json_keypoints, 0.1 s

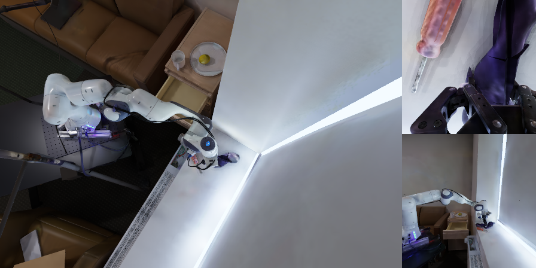R 647 -471 55, 7 -7 -100, 83 56 2, 50. Camera 535 -617 1452, 7 21 -98, 95 -32 0
{"arm": {"points": [638.5, -463.0, 174.1, 618.0, -491.0, 53.9, 676.0, -451.3, 55.3]}}

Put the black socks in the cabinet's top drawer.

{"arm": {"points": [632.4, -455.6, 197.7, 626.2, -472.7, 78.2, 651.0, -455.1, 78.2]}}
